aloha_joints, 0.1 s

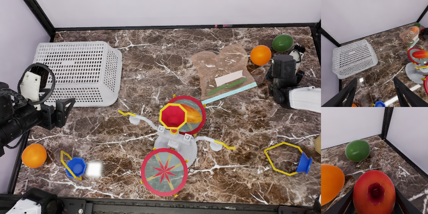R joints 15 122 64 20 34 22, 519 -393 35, 74 -42 -52, -48 -87 1, 64. L joints -15 51 63 -48 4 3, 269 313 290, 75 -28 -60, -35 -94 0, 77. Camera -6 -5 850, 41 8 -91, 4 -100 -7
[-0.269, 0.898, 1.099, -0.832, 0.062, 0.053, 0.81, 0.257, 2.134, 1.124, 0.348, 0.588, 0.391, 0.67]

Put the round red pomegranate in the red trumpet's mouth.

[-0.269, 0.898, 1.099, -0.832, 0.062, 0.053, 0.82, 0.258, 2.053, 1.155, 0.230, 0.596, 0.397, 0.57]
